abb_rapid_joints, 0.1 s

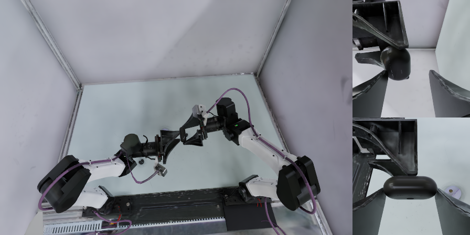R joints 24 69 46 -4 -66 -25, 214 -48 230, -3 98 -19, 100 3 -1, 68. L joints -43 79 22 56 45 89, 207 -17 214, 3 -100 0, -1 -1 -100, 57. Camera -186 2 956, 56 -3 -83, -7 -100 -2
T_ROB_R: MoveAbsJ [24.2,69.1,46.1,-4.3,-65.9,-24.6], vmax, fine, tool0;
T_ROB_R: g_MoveTo 68.0;
T_ROB_L: MoveAbsJ [-42.8,78.8,22.1,56.3,45.3,89.1], vmax, fine, tool0;
T_ROB_L: g_MoveTo 57.3;

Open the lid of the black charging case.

T_ROB_R: MoveAbsJ [24.2,69.2,46.1,-4.3,-65.7,-24.6], vmax, fine, tool0;
T_ROB_R: g_MoveTo 26.9;
T_ROB_L: MoveAbsJ [-43.9,79.7,22.9,55.8,44.6,89.6], vmax, fine, tool0;
T_ROB_L: g_MoveTo 57.5;
